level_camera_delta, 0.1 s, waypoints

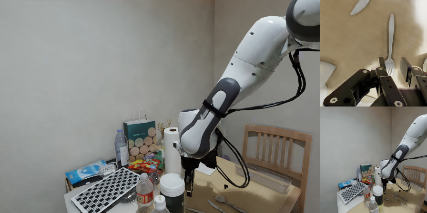R 106 450 590, 0 100 1, -32 1 -95, 30. Camera 539, -1 15 99, 100 4 0

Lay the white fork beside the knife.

R496506503498500500499
